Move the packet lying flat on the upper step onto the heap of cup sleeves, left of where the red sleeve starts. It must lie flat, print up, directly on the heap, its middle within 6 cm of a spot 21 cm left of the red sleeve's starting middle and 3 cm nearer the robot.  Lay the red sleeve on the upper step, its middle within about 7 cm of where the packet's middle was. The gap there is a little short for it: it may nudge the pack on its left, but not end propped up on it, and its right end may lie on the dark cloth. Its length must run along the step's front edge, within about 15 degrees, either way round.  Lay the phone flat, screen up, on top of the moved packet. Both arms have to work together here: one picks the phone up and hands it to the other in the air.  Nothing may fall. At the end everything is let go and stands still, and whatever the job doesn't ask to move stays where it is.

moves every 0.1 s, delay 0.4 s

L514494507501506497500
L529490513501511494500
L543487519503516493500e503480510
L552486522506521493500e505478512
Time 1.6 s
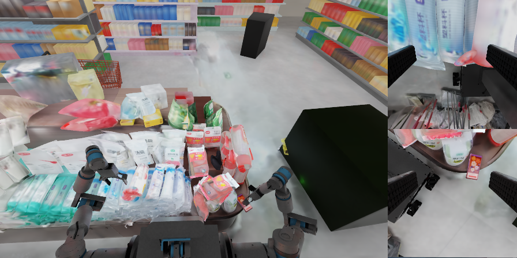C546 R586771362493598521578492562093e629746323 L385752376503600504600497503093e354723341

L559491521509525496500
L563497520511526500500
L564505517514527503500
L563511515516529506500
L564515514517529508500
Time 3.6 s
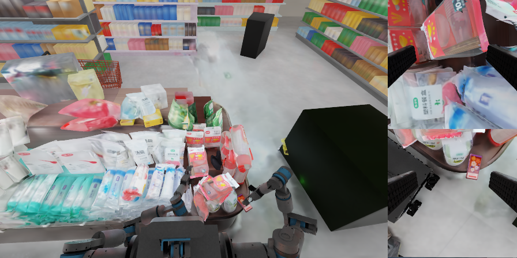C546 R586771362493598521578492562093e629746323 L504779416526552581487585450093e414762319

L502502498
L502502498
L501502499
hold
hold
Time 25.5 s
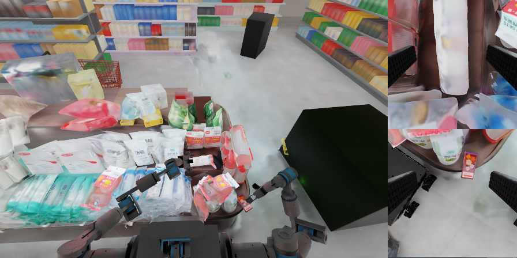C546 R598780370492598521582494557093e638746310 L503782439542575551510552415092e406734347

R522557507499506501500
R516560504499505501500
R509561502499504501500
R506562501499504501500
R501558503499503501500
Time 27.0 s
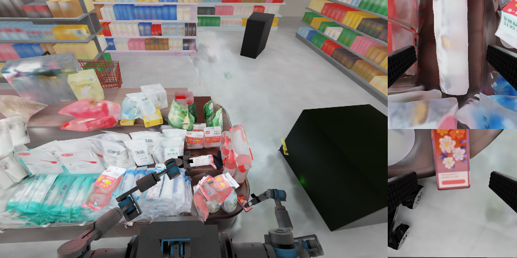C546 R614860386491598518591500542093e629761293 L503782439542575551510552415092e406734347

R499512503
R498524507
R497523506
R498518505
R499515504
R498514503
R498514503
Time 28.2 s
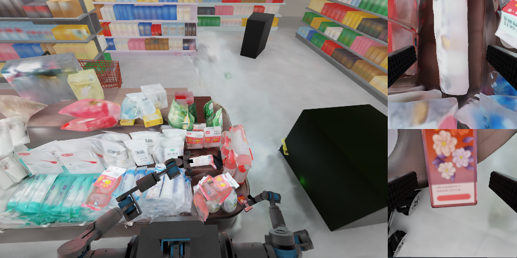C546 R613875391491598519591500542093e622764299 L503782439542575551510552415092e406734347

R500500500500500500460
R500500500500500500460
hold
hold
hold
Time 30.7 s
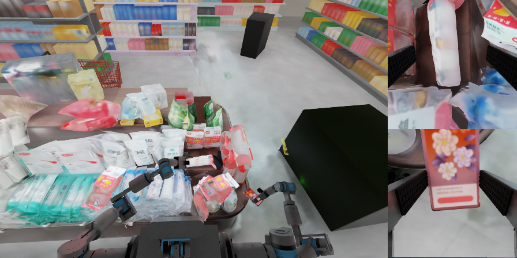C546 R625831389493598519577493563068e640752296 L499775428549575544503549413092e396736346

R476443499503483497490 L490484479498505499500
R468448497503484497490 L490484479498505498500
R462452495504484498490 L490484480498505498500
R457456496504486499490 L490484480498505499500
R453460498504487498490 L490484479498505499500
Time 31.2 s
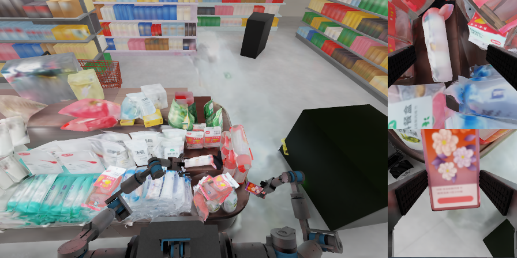C546 R618799389492597522552485584068e645744303 L494766417555575536495546412092e389737345

R449465500504488498490 L490484480499505498500
R446469502504490499490 L490484480499505498500
R444475505504492499490 L490484479498505499500
R442480508505494499490 L490484480498505499500
R440486510505496498490 L494491489499503499500
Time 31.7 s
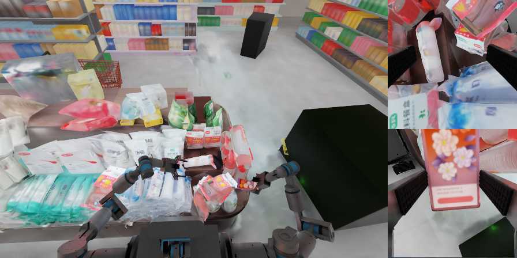C546 R595776387489596526528477593068e638741318 L489757406561574529488544411092e382736345

R438491511504497498490e446504536 L498498498
R438494512504498499490e443505530
R439495512504500500490
R437495513505500499490
R438495513505499499490
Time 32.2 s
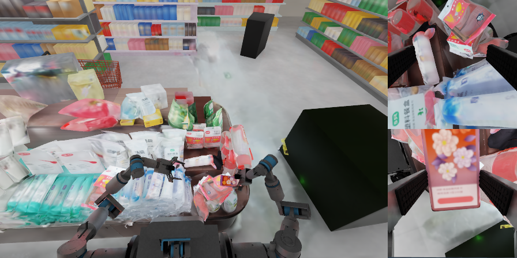C546 R566767389489594532519470594068e621740336 L485751398564573523483543411092e378735345

R438496512504499499490e442500512
R438496513504499499490e439501507
R437496512505500499490
R439496512505500499490
R464497506
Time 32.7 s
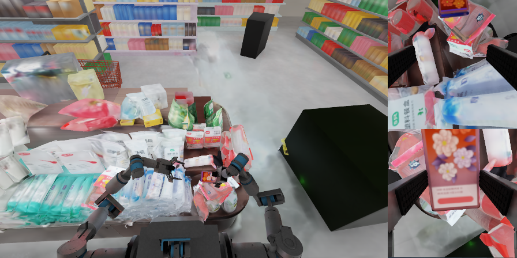C546 R530764396490591541518461591068e590739348 L485751398564573523483543411092e378735345

R491499501e487503496
Re494505496
hold
hold
hold
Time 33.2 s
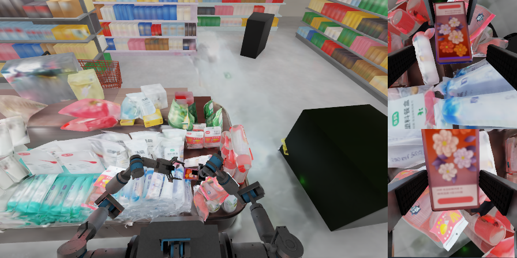C546 R508762401491588546517456588068e570737350 L485751398564573523483543411092e378735345

L509509503
L518519506
L518519505500500499500
L515515504
L512513504
L511512503
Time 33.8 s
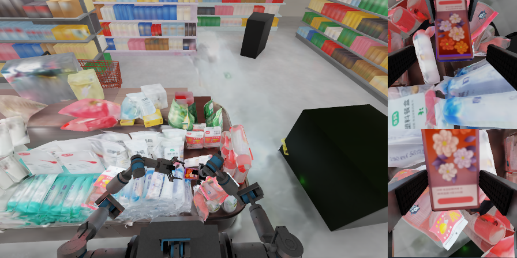C546 R508763400491588546517456588068e569738349 L488754400564573523483543411092e379736345

L511512503
L511511503
L506506502500500500460
L501501501500500500460
L500500500500500500460
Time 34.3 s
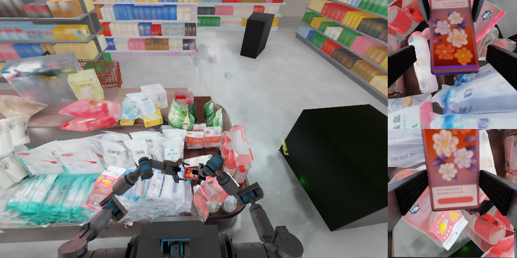C546 R508763400491588546517456588068e569738349 L494761402565573523484543411092e383739344

L500500500500500500460
L500500500500500500460
L500500500500500500460
hold
hold
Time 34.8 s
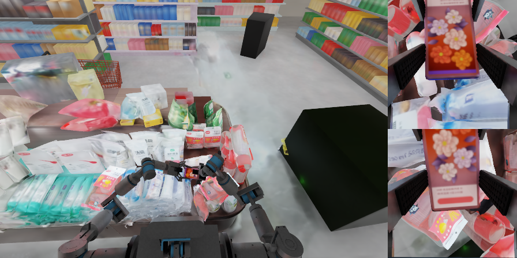C546 R508763401491588546518456588068e569738349 L496764403564573523484543411068e385739344

hold
hold
R500500500500500500526
R500500500500500500526
R500500500500500500523
R500500500500500500507
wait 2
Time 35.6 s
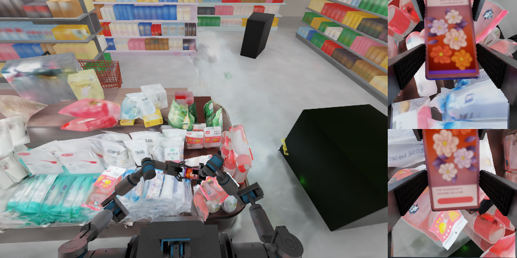C546 R508763401491588546517456588078e569738349 L496764403564573523484543411068e385739344

hold
R502490495
R503479489
R512479489e492497500
R522483490e497503497
R533489491
R542493492
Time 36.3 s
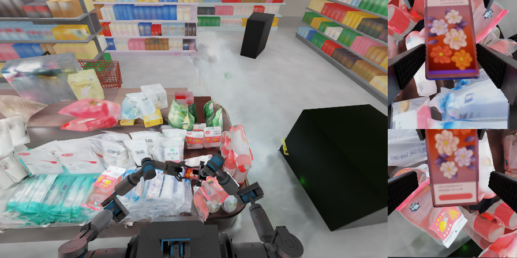C546 R509759398491588546517456588092e569737350 L496764403564573523484543411068e385739344

R526497496
R506500500
hold
hold
L485493498498498500490
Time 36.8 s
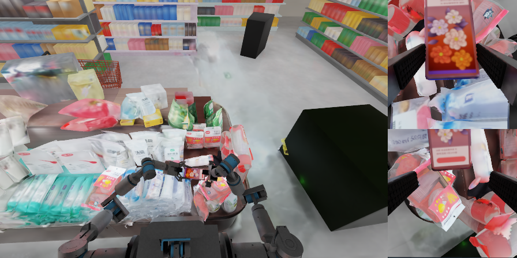C546 R524752395491588546518456588092e572737350 L496764403564573523484543411068e384739344

L470486497496496501490
L458481496495494502490
L450478495494493502490
L445478495494492502490
L444478494494492501490
L442481493494491501490
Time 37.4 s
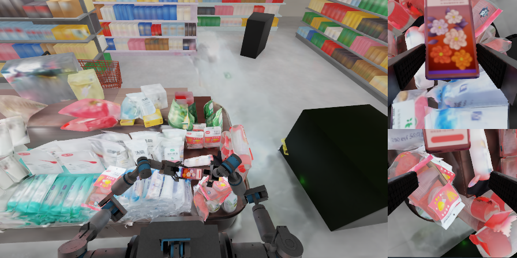C546 R524752395491588546517456588092e573737350 L486759400562575522488537408068e378738343

L441484493493490501490
L440488492493489501490
L440490491494488500490
L440493491494488499490
L438496491494487499490
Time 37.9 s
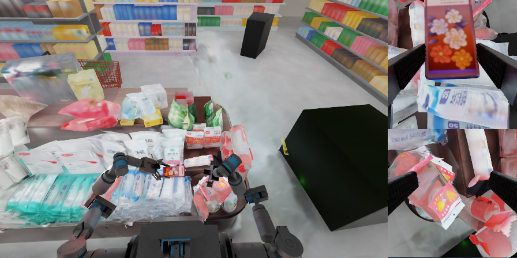C546 R524752395491588546517456588092e573737350 L455748396557579523503525403068e362733340

L439498490494487499490
L440499489494487499490
L440499489494486499490
L439498489494486498490
L440500489494487499490
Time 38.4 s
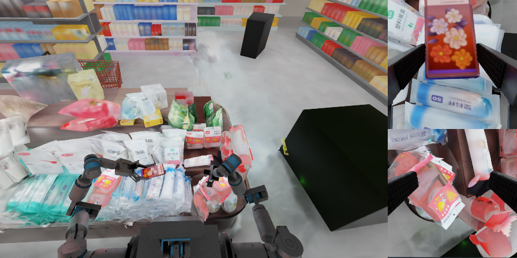C546 R524752395491588546517456588092e573737350 L423744390553580527527514405068e344731329

L443502490494487499490
L451505492496489499490
L457506494498490499490
L461509494498491500490
L462510494499491500490
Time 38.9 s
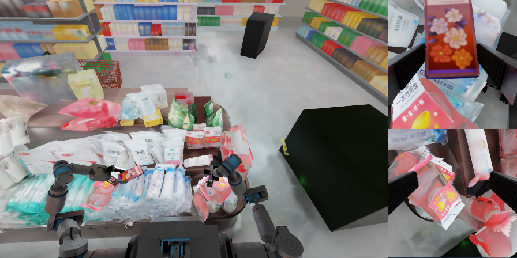C546 R524752395491588546517456588092e573737350 L391743384548582531550503414068e331731314

L463512494499491500490
L463513495499491500490
L466513495500492500490e505515486
L470512496500492500490e506514489
L480512498500495500490
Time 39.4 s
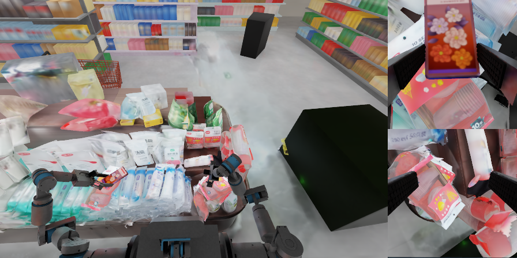C546 R524752395491588546517456588092e573737350 L369748380543582537565500424068e327735302

L489513498500498500490
L495513499
L498513499
L500508499
L500502500
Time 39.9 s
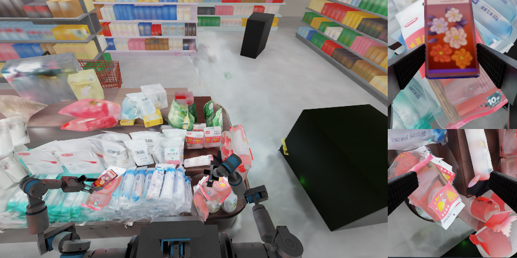C546 R524752395491588546517456588092e573737350 L355754378538583542573501432068e329740295

hold
hold
hold
hold
L500500500500499500527
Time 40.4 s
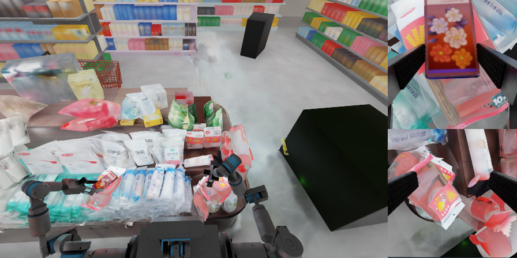C546 R524752395491588546517456588092e573737350 L355758377538583541573500432068e330743293

L500500500500499500527
L500500500500500500524
L500500500500500500507
hold
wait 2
L495490495
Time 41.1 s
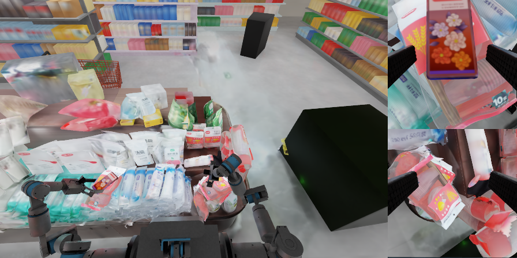C546 R524752395491588546517456588092e573737350 L355758378538583542573500432092e330743294

L490481490
L489474489
L487470488
L485463485
L483458483
L490475491
L497494499
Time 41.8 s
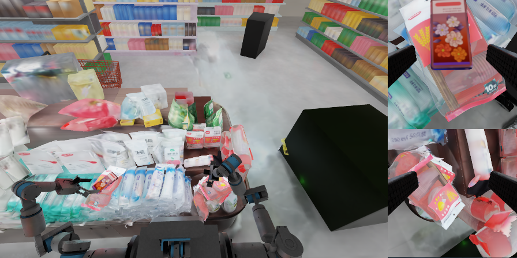C546 R524752395491588546517456588092e573737350 L352749374538582542573500432092e327738294

L500500500
hold
hold
hold
hold
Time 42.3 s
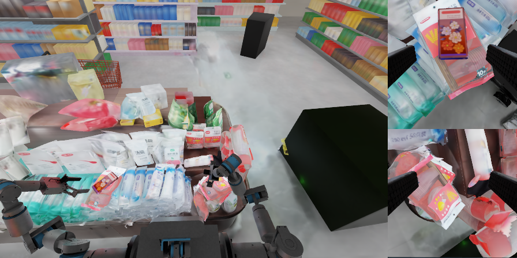C546 R524752395491588546517456588092e573737350 L346736369538582543574501433092e322729295

hold
hold
hold
hold
hold
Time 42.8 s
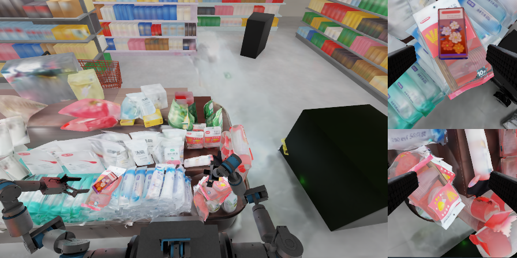C546 R524752395491588546517456588092e573737350 L346736369538582543574501433092e322729295

hold
hold
hold
hold
hold
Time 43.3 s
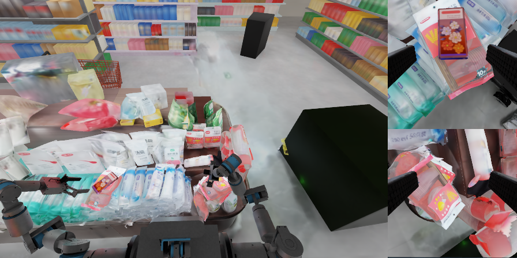C546 R524752395491588546517456588092e573737350 L346736369538582543574501433092e322729295

done
